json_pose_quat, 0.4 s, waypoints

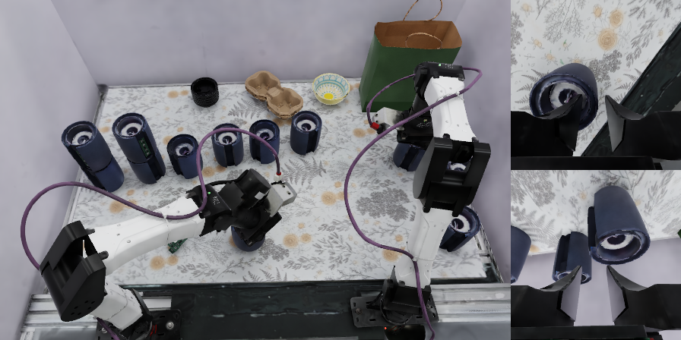R 392 -456 143, 2 -11 -99, 99 -17 4, 35. L 184 6 112, 23 -47 -85, -88 -48 3, 34. Camera -178 11 952, 54 -1 -84, -6 -100 -3
{"right": {"position": [0.392, -0.456, 0.143], "rotation": [0.048, 0.764, 0.643, -0.026], "gripper": 0.035}, "left": {"position": [0.184, 0.006, 0.112], "rotation": [0.152, 0.830, -0.487, 0.227], "gripper": 0.034}}

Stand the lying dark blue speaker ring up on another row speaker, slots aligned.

{"left": {"position": [0.185, 0.006, 0.111], "rotation": [0.150, 0.831, -0.486, 0.225], "gripper": 0.000}}
